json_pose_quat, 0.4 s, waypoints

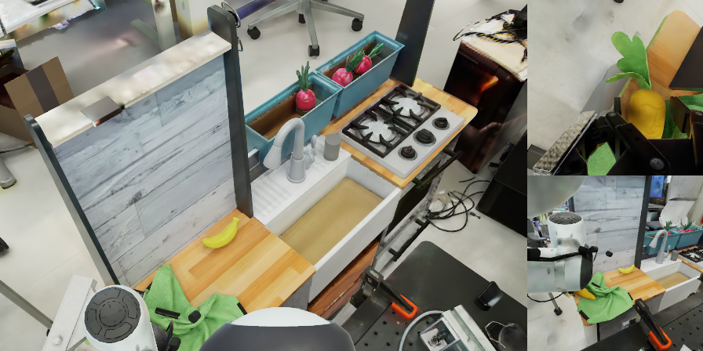R 620 247 29, 36 -5 -93, 56 -79 26, 54. Camera 182 290 910, 48 -43 -76, -67 -74 0
{"arm": {"position": [0.620, 0.247, 0.029], "rotation": [0.083, 0.930, 0.316, 0.167], "gripper": 0.054}}

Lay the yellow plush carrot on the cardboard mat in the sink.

{"arm": {"position": [0.622, 0.245, 0.023], "rotation": [0.089, 0.926, 0.322, 0.173], "gripper": 0.013}}
